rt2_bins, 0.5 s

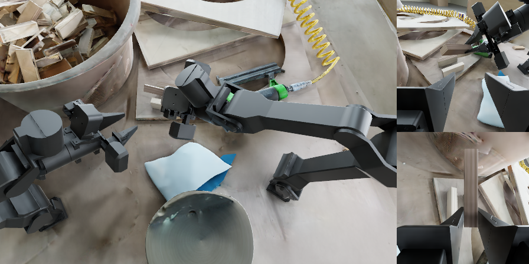R 244 -47 135, 62 46 -63, 78 -33 53, 14. L 162 74 176, 52 -75 -41, -79 -60 10, 45. Camera -105 -52 715, 38 -6 -92, -12 -99 2

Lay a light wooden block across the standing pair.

0 132 124 125 134 146 117 255 130 125 125 120 125 131 120
